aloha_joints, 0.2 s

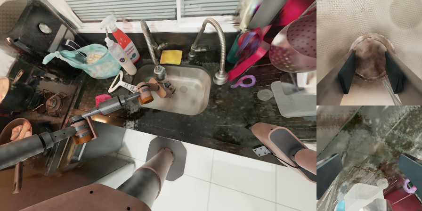R joints 136 -39 -117 -120 65 114 -96, 360 -419 257, 27 -1 -96, 61 77 17, 78. L joints -122 -105 149 -49 -13 52 -17, 590 -10 17, 35 -30 -89, -64 -77 1, 36. Camera 303 -149 752, 21 25 -95, 22 -96 -20
[-2.122, -1.824, 2.592, -0.856, -0.221, 0.912, -0.292, 0.46, 2.381, -0.674, -2.037, -2.101, 1.135, 1.992, -1.680, 1.00]

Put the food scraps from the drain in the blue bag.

[-2.125, -1.813, 2.593, -0.912, -0.221, 0.954, -0.301, 0.32, 2.376, -0.668, -2.033, -2.106, 1.138, 1.990, -1.680, 1.00]
